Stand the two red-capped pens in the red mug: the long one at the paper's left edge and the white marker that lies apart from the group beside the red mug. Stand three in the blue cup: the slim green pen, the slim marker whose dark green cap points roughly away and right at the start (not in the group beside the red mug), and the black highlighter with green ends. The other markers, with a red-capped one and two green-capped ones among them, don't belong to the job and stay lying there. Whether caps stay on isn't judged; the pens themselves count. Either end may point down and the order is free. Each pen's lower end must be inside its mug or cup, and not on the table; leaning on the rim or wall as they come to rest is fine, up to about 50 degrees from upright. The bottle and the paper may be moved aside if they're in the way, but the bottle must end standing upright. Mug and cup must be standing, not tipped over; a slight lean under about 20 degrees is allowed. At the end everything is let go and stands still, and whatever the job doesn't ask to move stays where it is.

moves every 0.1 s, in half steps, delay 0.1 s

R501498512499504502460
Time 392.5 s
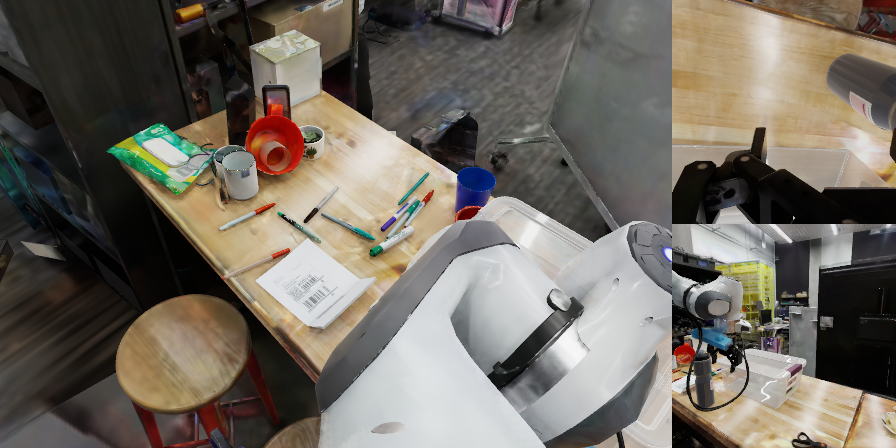C545 R548652329485597520422476558087e484551230

R505498526499508502460
R513494552495518505460
R522488579494526508465
R528480619491536513482
R534478648488544516489
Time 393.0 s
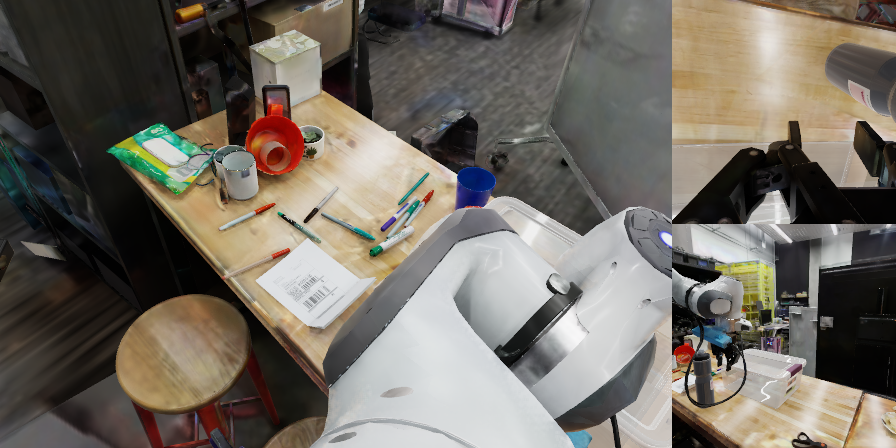C545 R550651335486597519430476567033e488549236

R526480673487550518500
R518486688485554521500
R499492694485556521500
R486494691485556521500
R466498688485556521500
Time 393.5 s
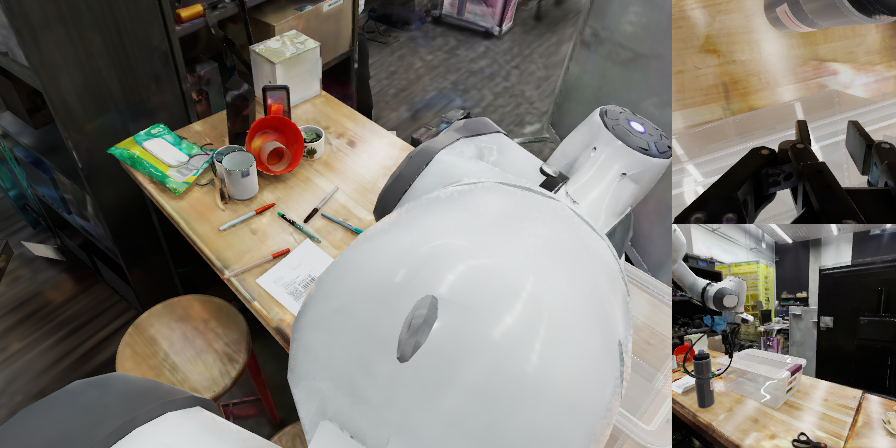C545 R552648365484597517459478589033e501546258

R454498681485556519500
R443506674484556517500
R440512669483556515500
R438526661482554511500
R437536659482554509500
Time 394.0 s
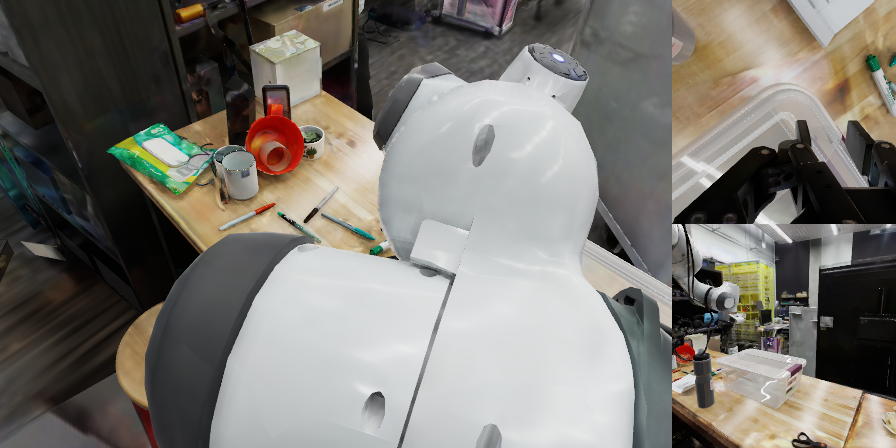C545 R540650396479597515497484599033e512551280

R436550657484552509500
R436560657483552507500
R444576655485552504500
R449586652487552504500
R461600642488550501500
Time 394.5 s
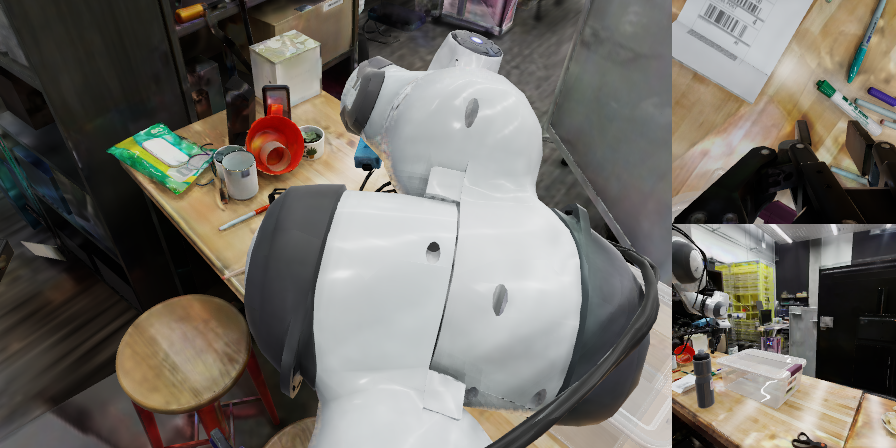C545 R526662422478597512531495595033e517563301

R473610632490548501500
R487606608493540498500
R496598588495534497500
R501572562497524497500
R504548543499518496500
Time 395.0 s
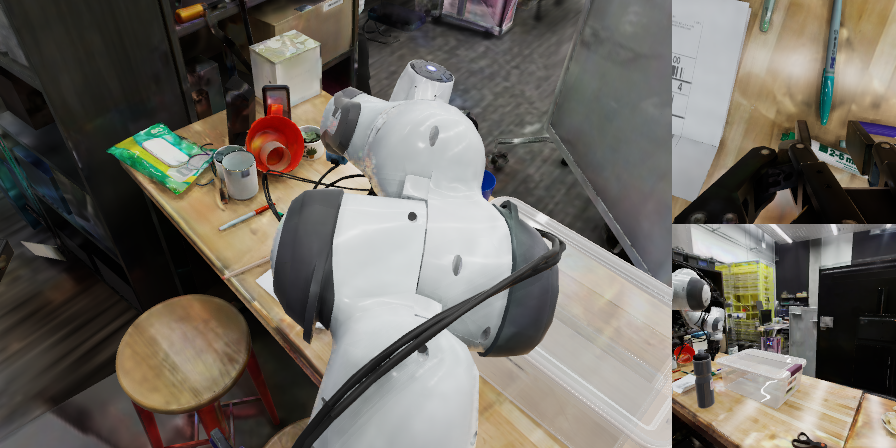C545 R520683438479597511553502585033e517579317

R508518529499510496500
R507500519501506496500
R508490514501504496500
R505488511501504496500
R505490509
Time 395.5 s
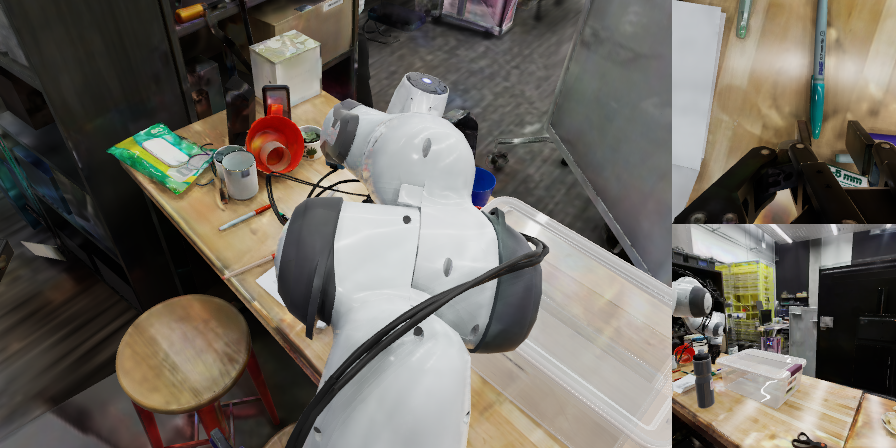C545 R520686441479597512556502583033e517584321

R505492509
R504494507
R503496503
hold
hold
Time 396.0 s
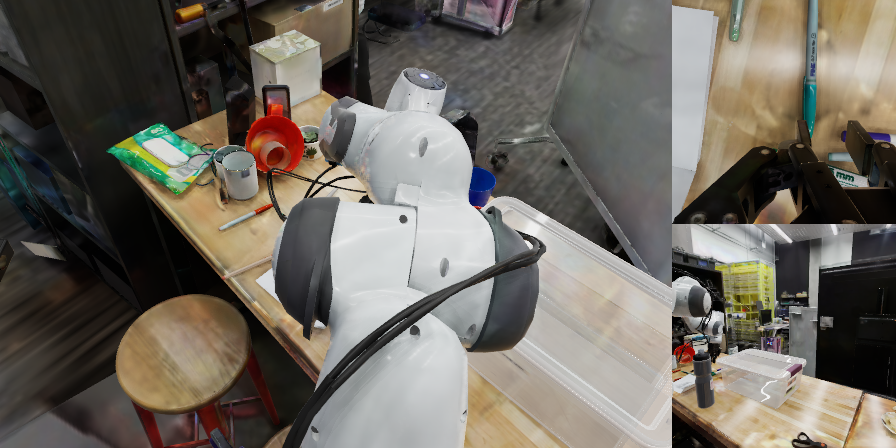C545 R521685442481597513557501582033e517584321

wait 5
R489514505
R480528510
R475546513
R477554515
R484554517
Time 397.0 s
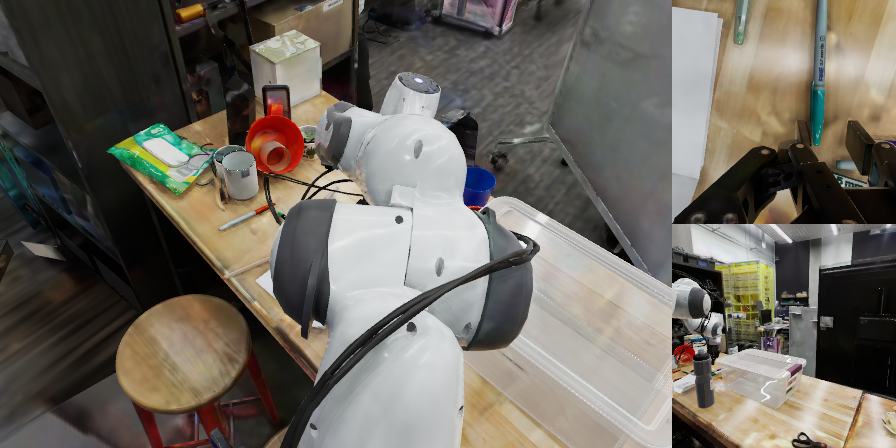C545 R518690442481598511557502582033e516586322

R490544517
R497534518
R498524515
R500520515
R499516513
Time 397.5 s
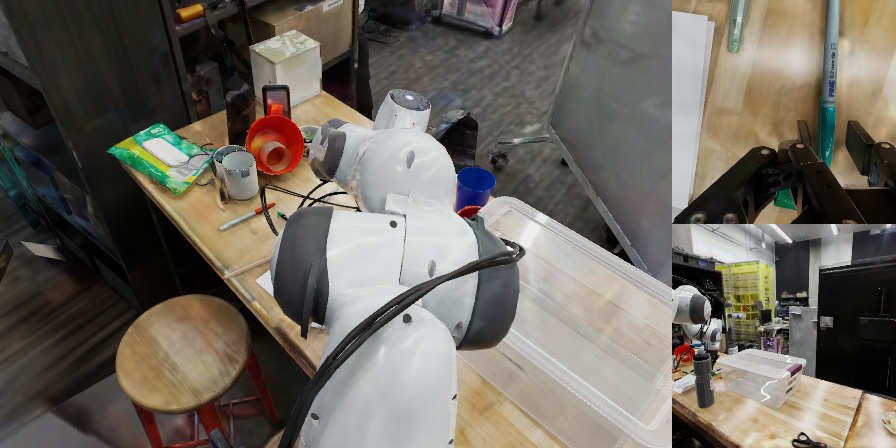C545 R516697443480598510557503582033e516590325

R499516511
R499518511
R497518511
R499514511
R499508511
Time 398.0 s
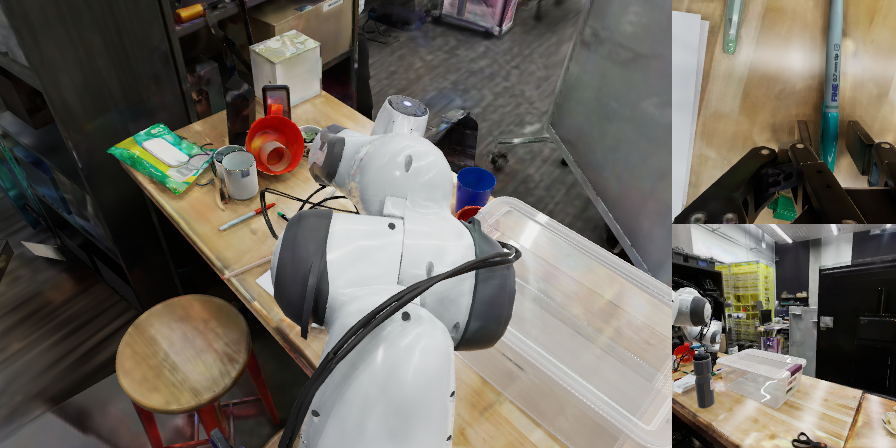C545 R515700443480598510557503582033e515592326

R501504510
R503502510
R502502508
R502502506
R499502504
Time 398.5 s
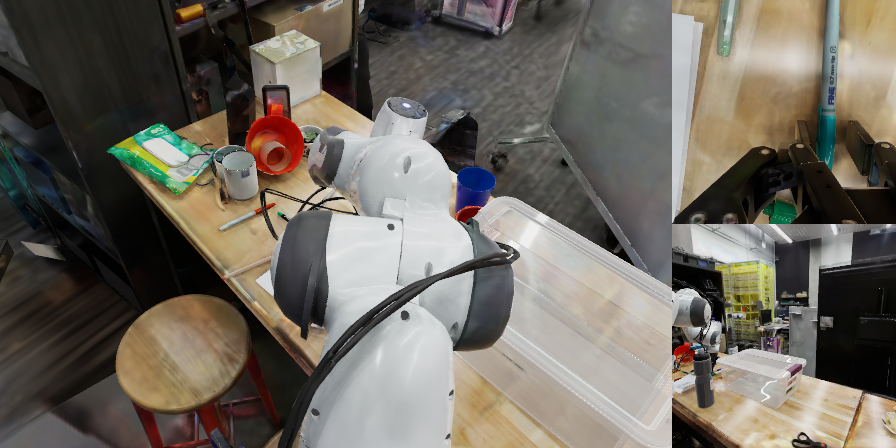C545 R516700444481597512557501582033e515592326

hold
hold
hold
hold
R499502498500500500467
R499502498500500500467
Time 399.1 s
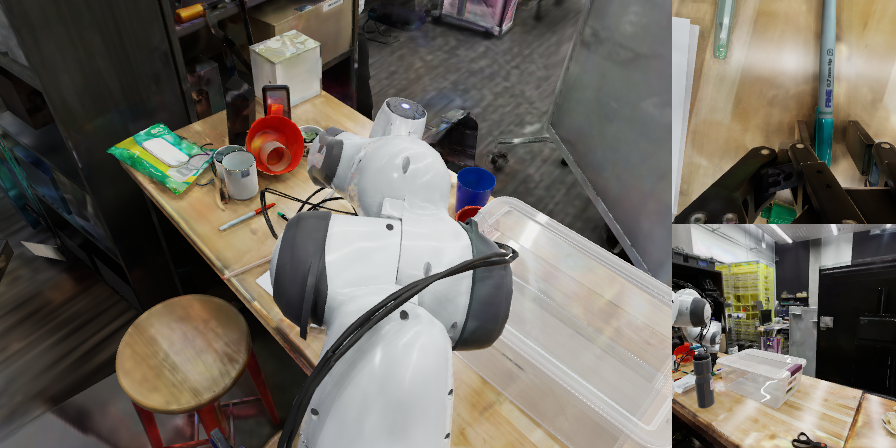C545 R516700445481597512557501582030e515593326

R499502498500500500470
R499502496498498501487
R499502496498498501489
R499502496498498501489
R499502496498498501489
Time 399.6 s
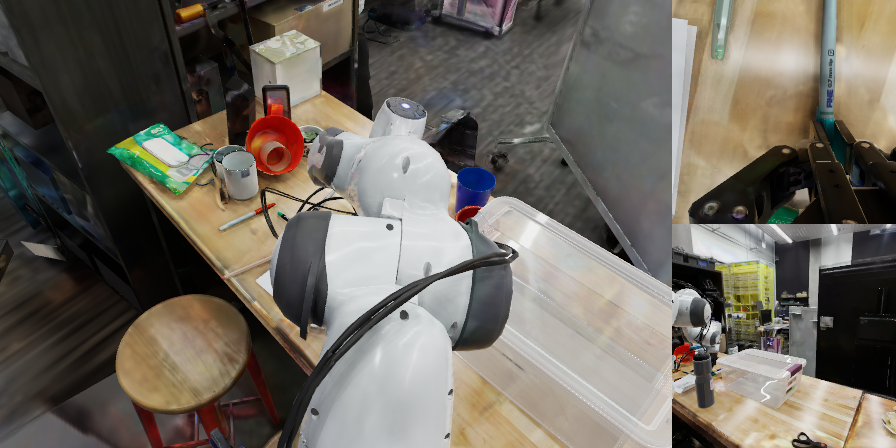C545 R516700445481597513557500582012e515593326

R499502496
R499502496
R499502496
R499502496
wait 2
R502486499501498496490
R503470503500496492490
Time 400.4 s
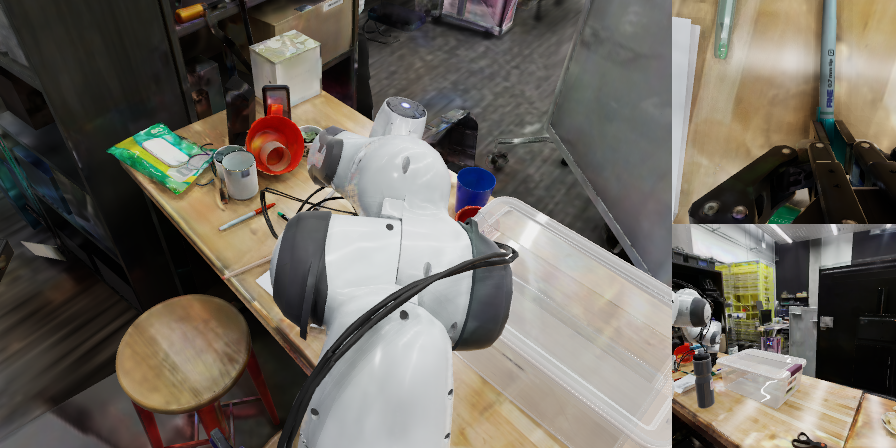C545 R515700445481597512557501582012e514592326

R509440508502488477490
R516408514502482464490
R533370520504472447490
R545342520504468434490
R568330518502464427490
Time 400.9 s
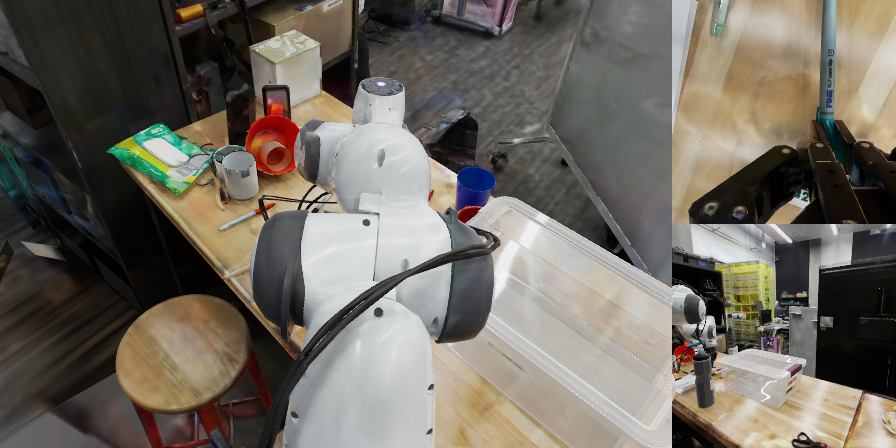C545 R520689447505599511541489590012e509589325

R582330516501460423490
R597344512499458421490
R607356511496454420490
R610374508491454417490
R612384506487454416490
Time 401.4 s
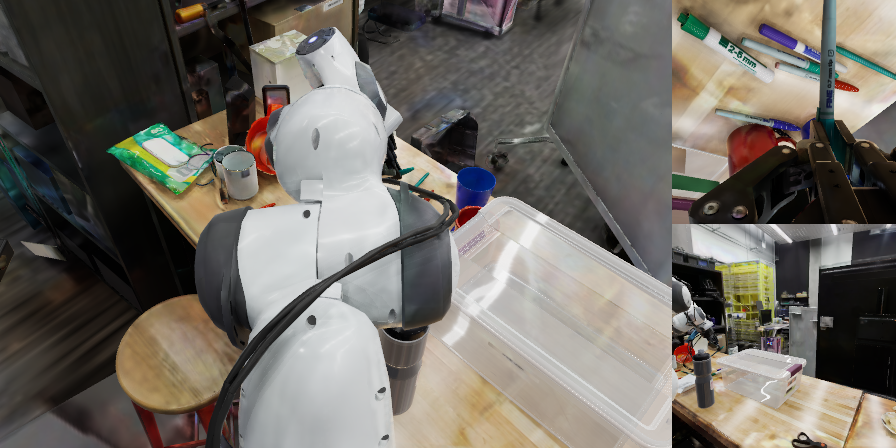C545 R538661451553583517505477597012e499583322

R603404504483456418490
R595418504481458420490
R576442505482462430490
R560464506483468438490
R538484504486476456490
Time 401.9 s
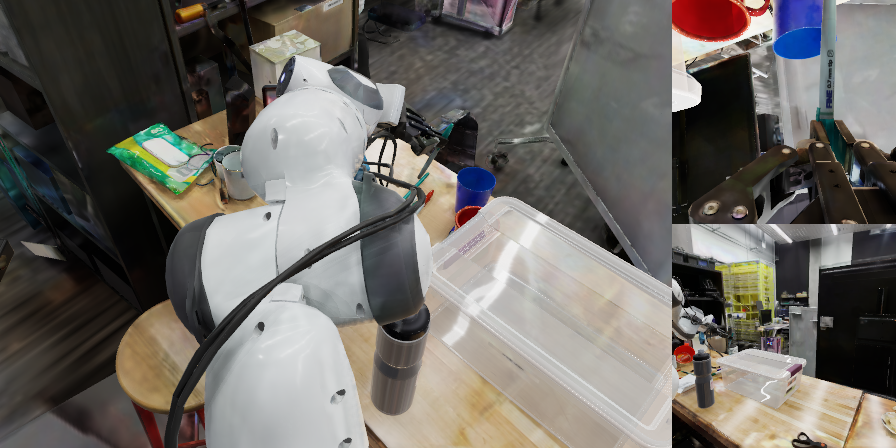C545 R557645454584547527473495596012e494582322

R522496504489484470490
R509500502496490485490
R504500501498494494490
hold
R501496498
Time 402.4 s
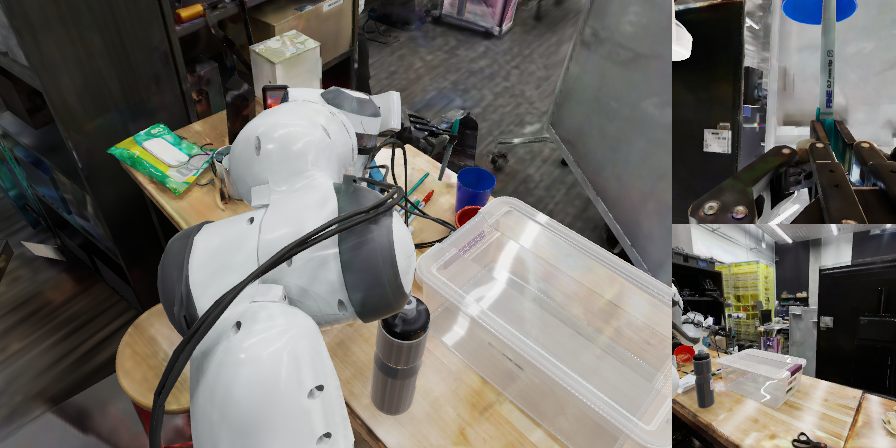C545 R560645454589536529467505594012e492584323

R501496498
R501496498
R501498498
R501498496
R500500494
R498500492
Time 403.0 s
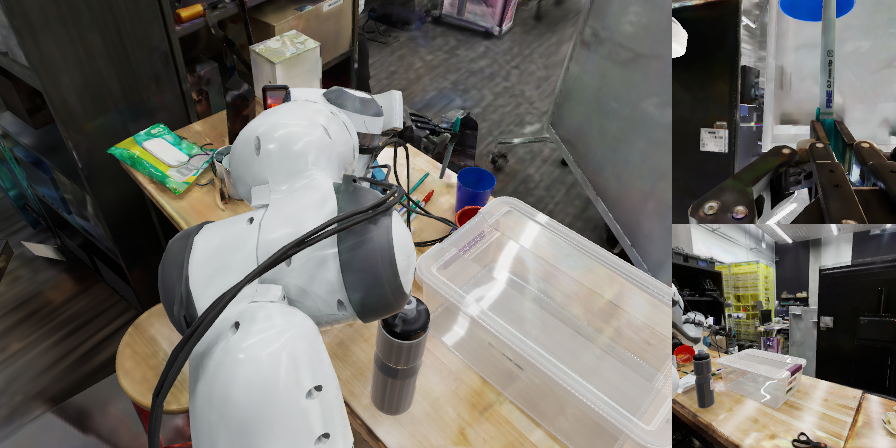C545 R560645455588536530466504594012e492584322

R498498492
R498498494
R499498496
hold
hold
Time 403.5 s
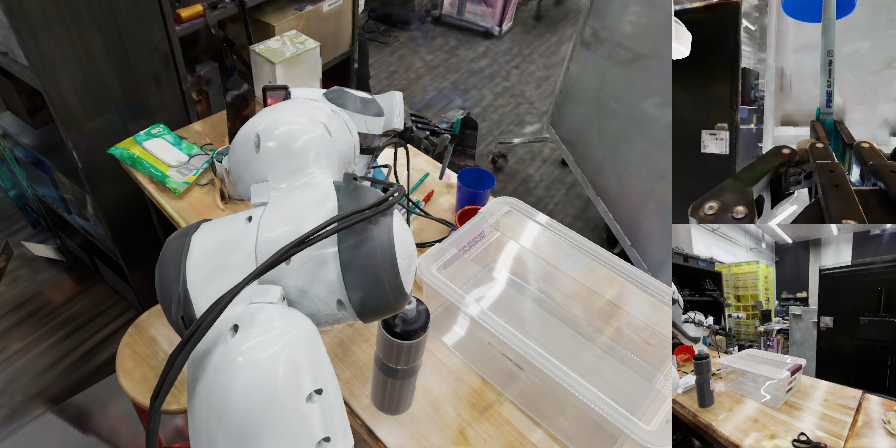C545 R560644454588537530466503594012e492583322

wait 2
R515502508
R531502514
R560506527
R586508540
R602516552
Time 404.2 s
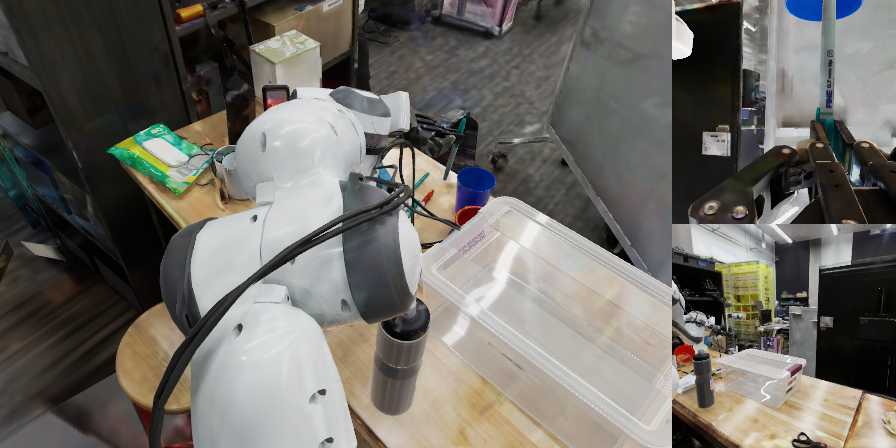C545 R565644454588537530466502594012e495584323

R609526561
R587552558
R565576554
R535602544
R515616537
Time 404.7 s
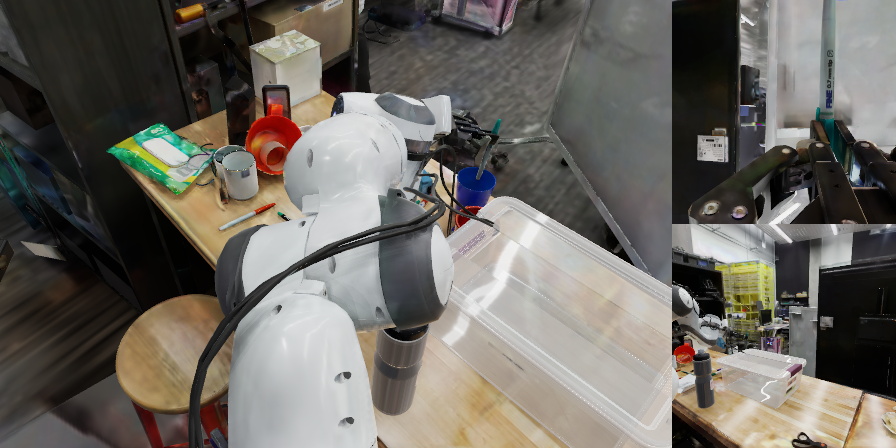C545 R582652459588536531466503594012e502594328

R504616530
R501610525
R502586522
R505564519
R507538519
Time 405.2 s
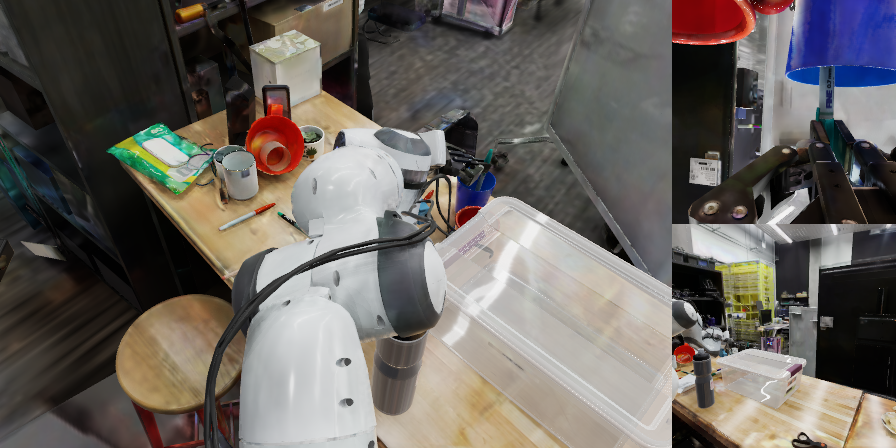C545 R581670461588536531465505594012e503604332

R507520517
R507512517
R506510515
R508512512
R507514510
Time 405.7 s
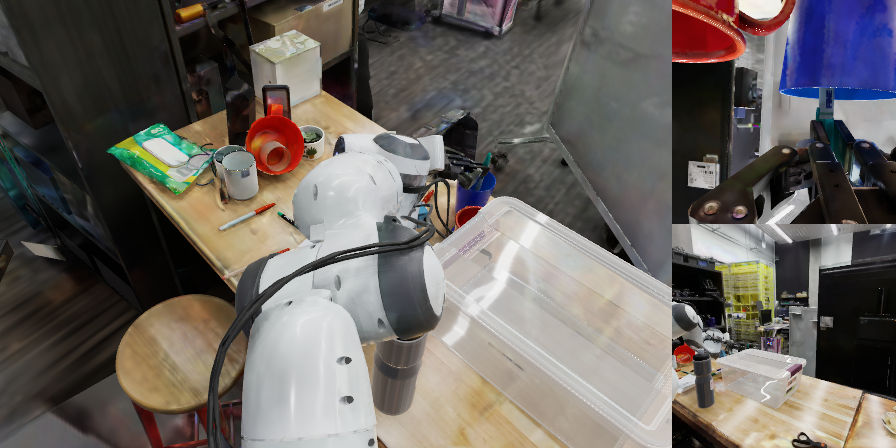C545 R582671461588536531466504594012e504607333

R506512513
R504506513
R499498513
R498494507
R499492502
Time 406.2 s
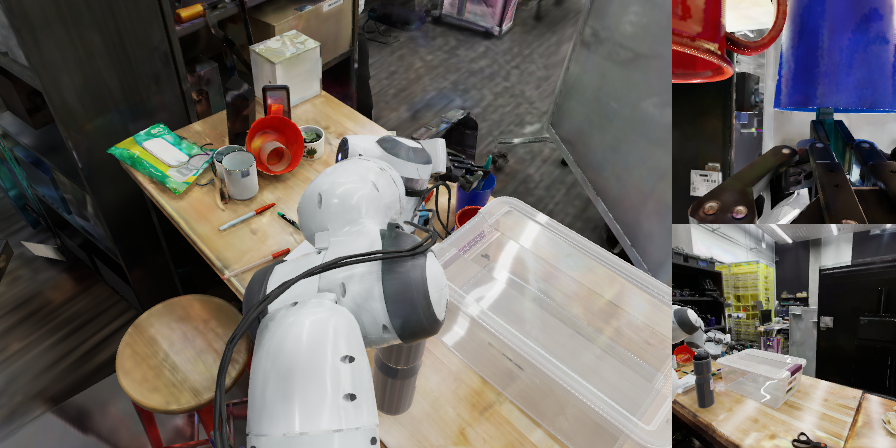C545 R582673463588537531466503594012e505610333

R499494498
R501496496
R500498494
R500498494
R500498494
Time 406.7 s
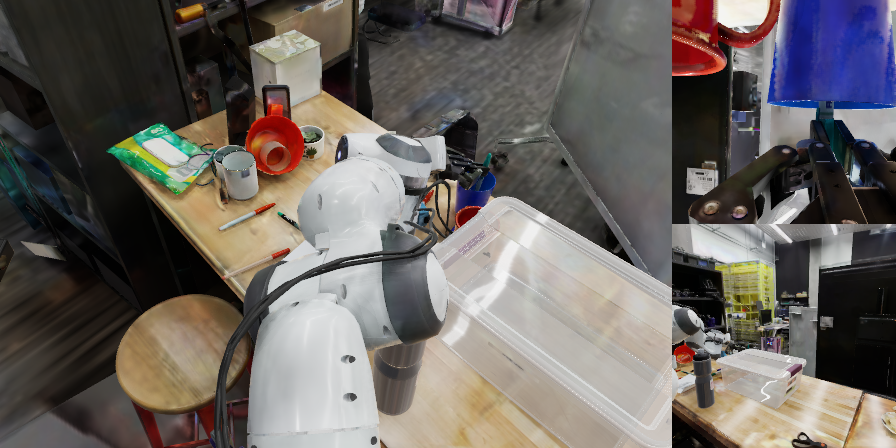C545 R582672464588537531466503594012e505610333

R500498494
R500498494
R498500494
R498500494
R498500494
R498500494500500500514
R498500494500500500514
R499498496500500500514
R498498499
R486490496
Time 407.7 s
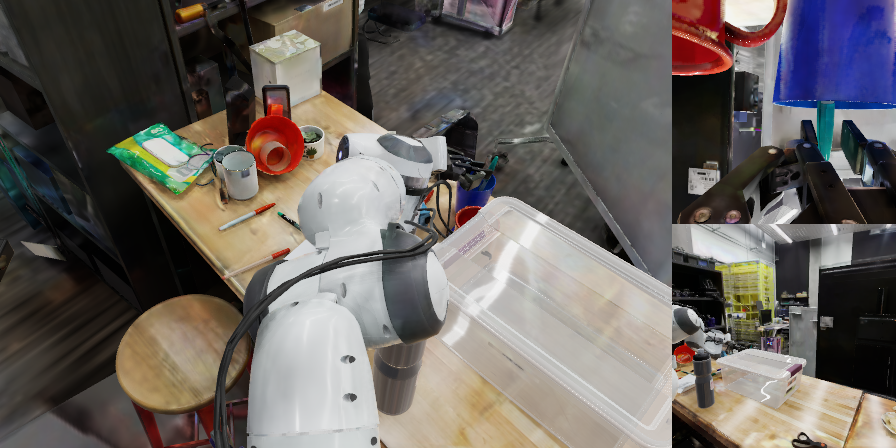C545 R583672463588537530466504594025e504609333

R477482492
R462470482485492498500
R451462472470484496500
R441462467448470494500
R434464465433460492500
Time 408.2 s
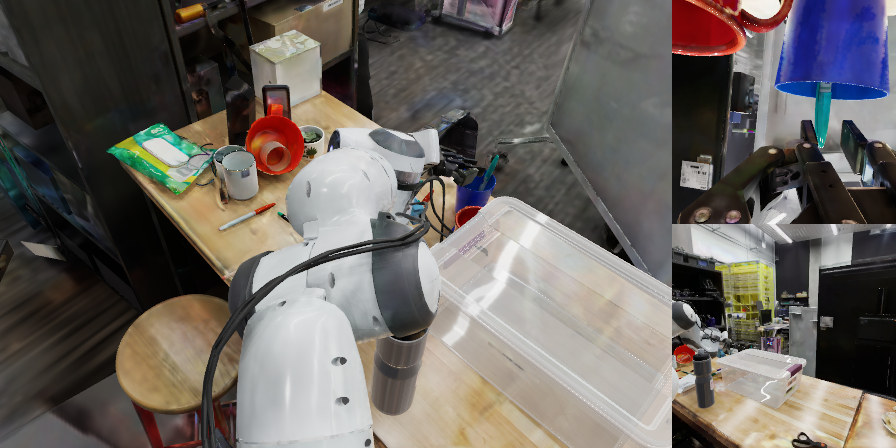C545 R576668460587540531461516591025e501602331

R433476469424452490500
R434486473420446489500
R441498481422442489495
R447504490424440488495
R454510499426438488495
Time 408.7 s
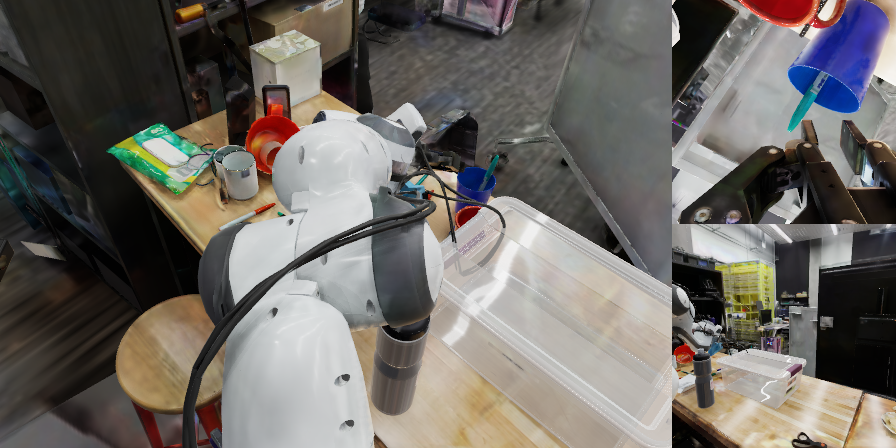C545 R563665455579551534439558554020e499588325

R460514507428438487500
R466516512430436487500
R468520518432436488500
R470522519436434487500
R471522523438434488500
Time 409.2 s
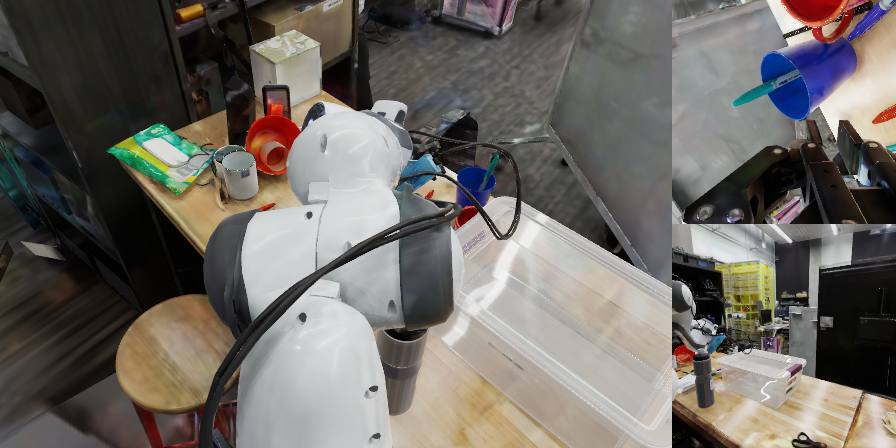C545 R555669456570561537436577493020e503585323

R474524524440432488500
R476522526442432487500
R480520531444430485500
R483520534446430484500
R484518538450428485500
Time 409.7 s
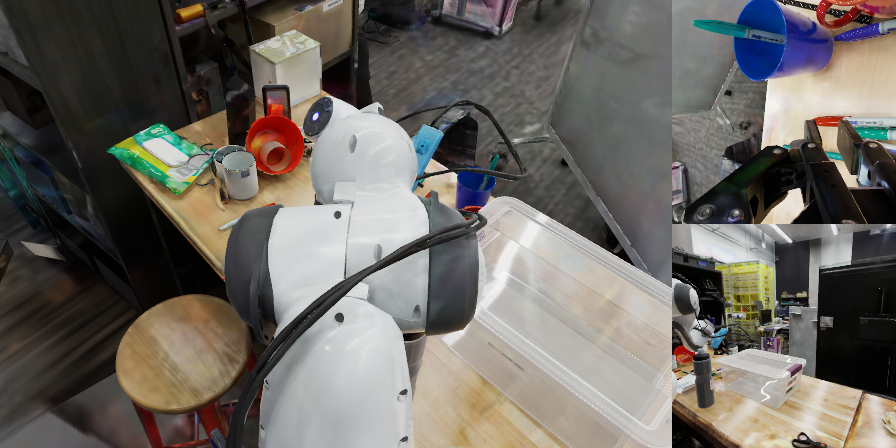C545 R547674457559571539461567437020e507585323

R487522541452428485500
R490526544454426486500
R495528547456426485500
R497528547458424485500
R499528546460424484500
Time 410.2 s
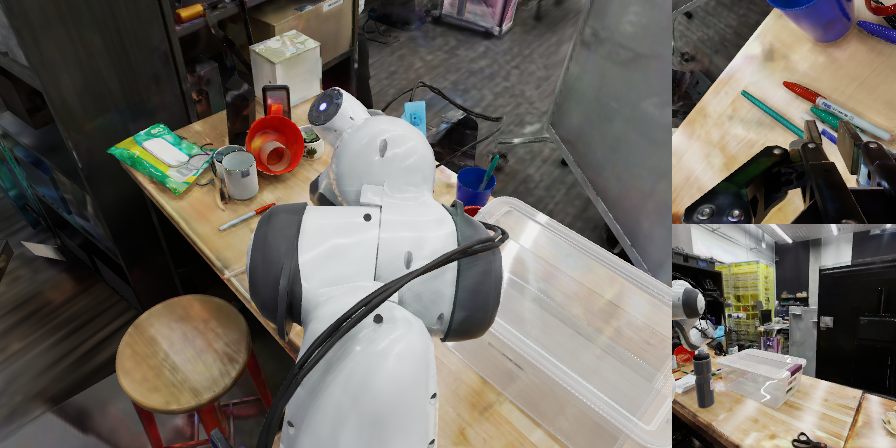C545 R541678459548579539508541409020e512587324

R500526544462424484500
R501522541465424485500
R504520536467424485500
R509516533469424486500
R515514529473434487500
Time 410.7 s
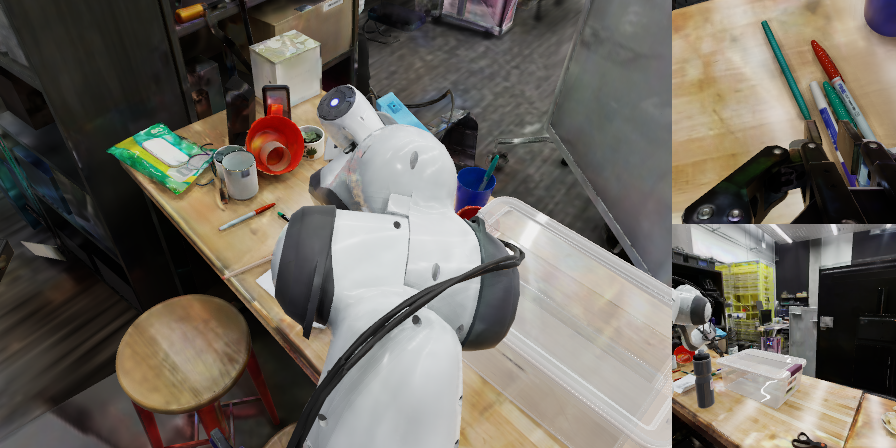C545 R536682462536584540559512420020e517591325

R520510528478444490500
R524508526486460494500
R526506526491474496500
R528504525496488501500
R527502523
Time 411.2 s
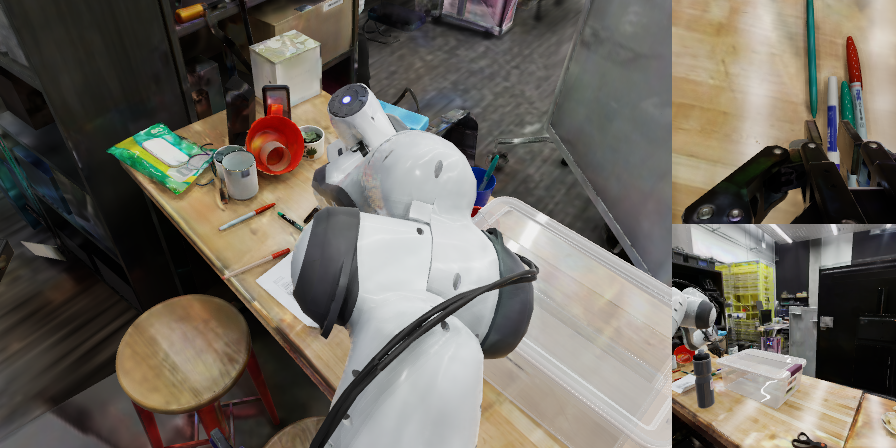C545 R535684463531586540581499441020e520593325

R529500523
R529500521
R531500520502504506500
R529496523503504503500
R523490523
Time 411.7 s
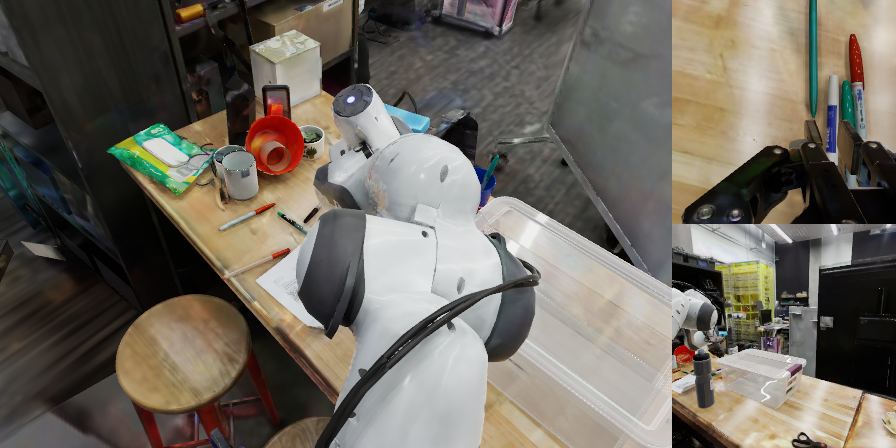C545 R537686463529588539581499441020e521595326

R516484520
R504482513
R498484507
R496490501
R497496497
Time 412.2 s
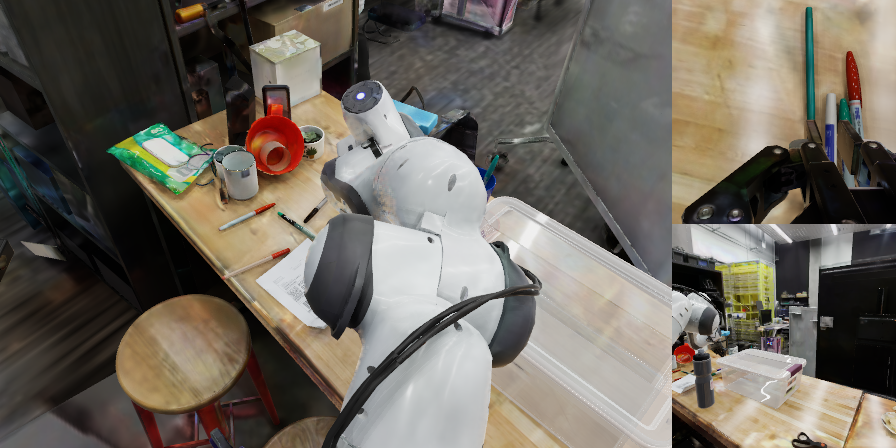C545 R539684466529587540580501440020e522597327

R499498496
R500500494
R501500496
R501500496
R503498495
R503498495
R503498495
R501498496
R501496496
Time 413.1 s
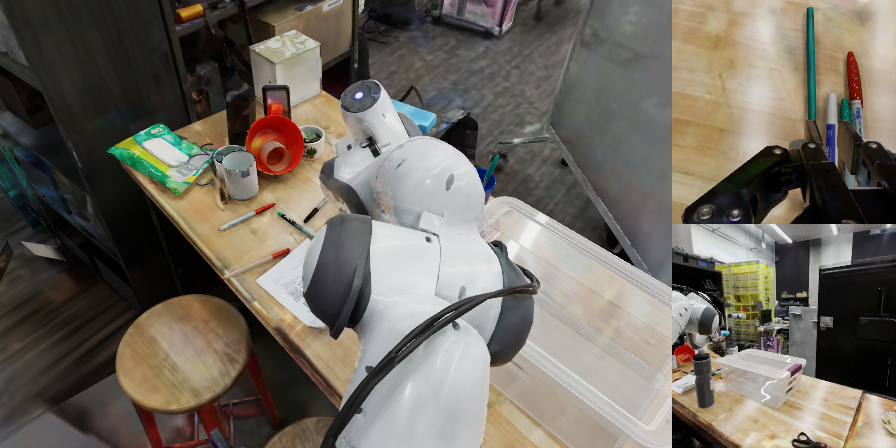C545 R539684466530587540580500440020e522597327

R499496496
R499498496
R499500496
hold
hold
